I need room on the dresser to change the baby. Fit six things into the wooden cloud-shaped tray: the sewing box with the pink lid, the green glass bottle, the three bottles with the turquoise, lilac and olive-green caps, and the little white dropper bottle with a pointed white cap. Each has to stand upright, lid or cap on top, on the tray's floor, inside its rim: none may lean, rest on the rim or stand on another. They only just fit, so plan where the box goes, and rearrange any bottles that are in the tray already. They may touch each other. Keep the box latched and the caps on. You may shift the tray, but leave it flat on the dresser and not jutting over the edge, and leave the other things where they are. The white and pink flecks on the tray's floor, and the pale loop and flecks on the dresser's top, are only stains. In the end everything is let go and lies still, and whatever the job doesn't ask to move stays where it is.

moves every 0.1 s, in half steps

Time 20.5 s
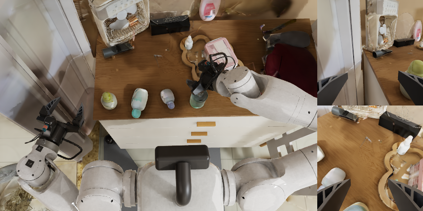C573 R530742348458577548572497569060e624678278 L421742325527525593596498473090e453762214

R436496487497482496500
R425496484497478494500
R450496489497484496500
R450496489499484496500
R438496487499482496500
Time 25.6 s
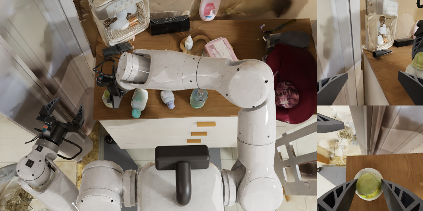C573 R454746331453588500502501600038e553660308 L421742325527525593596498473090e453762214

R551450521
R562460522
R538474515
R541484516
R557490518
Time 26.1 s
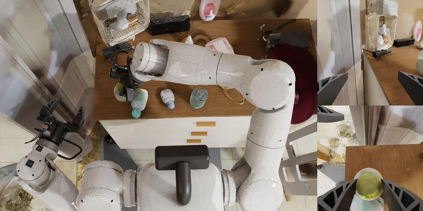C573 R467739335453588500502500600038e564656306 L421742325527525593596498473090e453762214

R569486529
R543490516
R543492516
R557492518
R571492528
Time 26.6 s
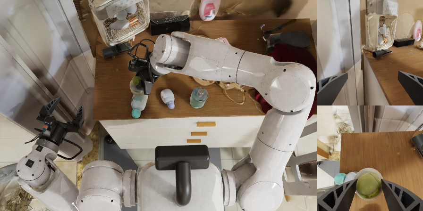C573 R481738340453588501502500600038e575655304 L421742325527525593596498473090e453762214

R545494516
R545494516
R557492518
R571490528e553512489
R543492516e536512495
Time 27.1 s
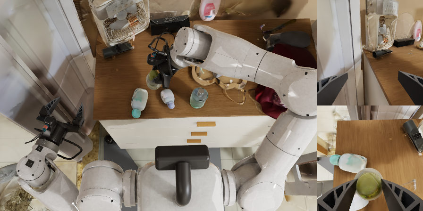C573 R495737346453588501502500600038e586656301 L421742325527525593596498473090e453762214

R540494515
R555494517
R570492526
R543492518
R543492518
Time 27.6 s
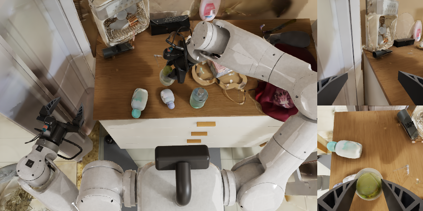C573 R507736349453588500502501600038e593658298 L421742325527525593596498473090e453762214

R557492520
R571490528
R543490520
R543490520
R558492522e531516488
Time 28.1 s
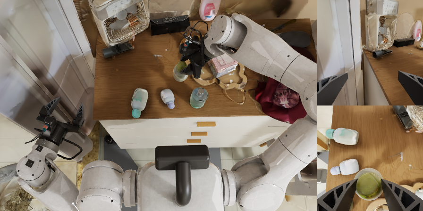C573 R521735354453588500501500600038e599659295 L421742325527525593596498473090e453762214

R571492528e535518487
R541494516
R539494517
R545492516
R549492521
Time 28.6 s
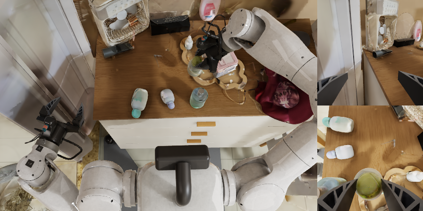C573 R533735358453588500502501600038e604662293 L421742325527525593596498473090e453762214

R536492515
R530492514
R519494509
R515494508
R515494506
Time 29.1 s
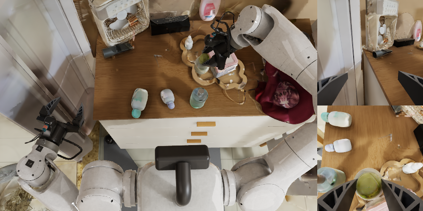C573 R540734360453588500502501600038e606663292 L421742325527525593596498473090e453762214

R517494508
R515494508
R515494506
R515494506
R511494507
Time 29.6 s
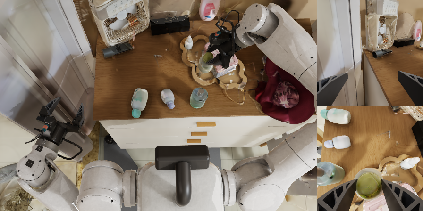C573 R543734361453588500502501600038e607663292 L421742325527525593596498473090e453762214

R505494505
R502496502
hold
R500496500
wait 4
R502518502
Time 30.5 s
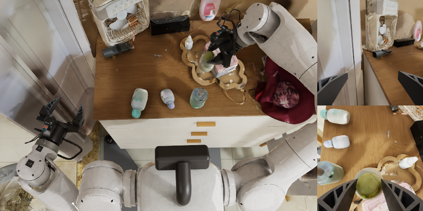C573 R544734362453588501502500600038e607663292 L421742325527525593596498473090e453762214

R503538504
R502556502
R502554498
R502538498
R500532498
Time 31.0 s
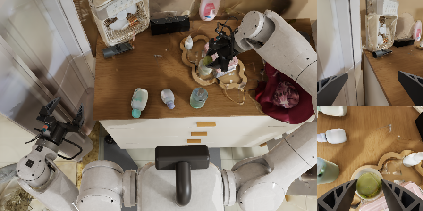C573 R544744362453588501502500600038e608666293 L421742325527525593596498473090e453762214

R498530500
R500530498
R502524500
R502520498
R500518498
